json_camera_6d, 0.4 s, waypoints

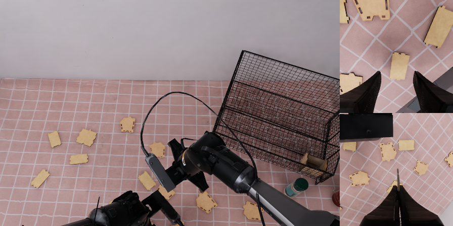R 29 151 800, -18 33 93, -57 -80 17, 2. L -81 318 851, 1 49 87, 64 67 -38, 50. Camera 939, 1 -47 -88
{"right": {"position": [0.029, 0.151, 0.800], "rotation": [-0.799, 0.501, -0.333, -0.573, -0.802, 0.169], "gripper": 0.002}, "left": {"position": [-0.081, 0.318, 0.851], "rotation": [0.768, -0.561, 0.309, 0.640, 0.666, -0.383], "gripper": 0.050}}

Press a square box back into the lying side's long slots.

{"right": {"position": [0.029, 0.151, 0.800], "rotation": [-0.799, 0.501, -0.333, -0.573, -0.802, 0.168], "gripper": 0.000}, "left": {"position": [-0.075, 0.319, 0.857], "rotation": [0.843, -0.471, 0.259, 0.538, 0.748, -0.389], "gripper": 0.049}}
